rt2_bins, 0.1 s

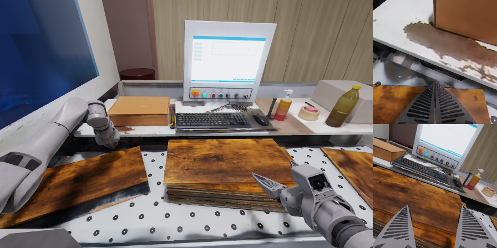R 118 -274 220, 92 -3 -38, 10 -94 33, 119. L 434 423 66, 46 21 -86, 42 -91 0, 0. Base. Camera -225 23 615, 85 -1 -52, -1 -100 0

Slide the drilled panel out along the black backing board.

0 128 128 128 128 128 128 3 128 126 125 128 128 128 255 128 128 128
